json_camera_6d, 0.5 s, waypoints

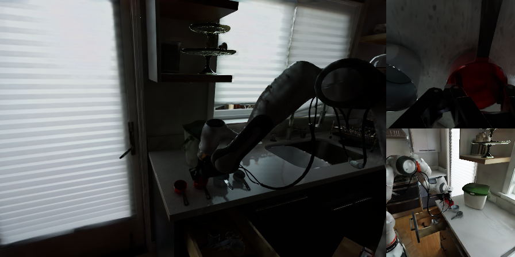R 38 255 905, -13 81 58, -94 9 -33, 39. Camera 543, 3 -96 -29
{"arm": {"position": [0.038, 0.255, 0.905], "rotation": [0.320, 0.584, -0.746, -0.939, 0.087, -0.334], "gripper": 0.039}}

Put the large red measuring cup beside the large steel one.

{"arm": {"position": [0.035, 0.253, 0.907], "rotation": [0.315, 0.597, -0.738, -0.938, 0.077, -0.338], "gripper": 0.079}}
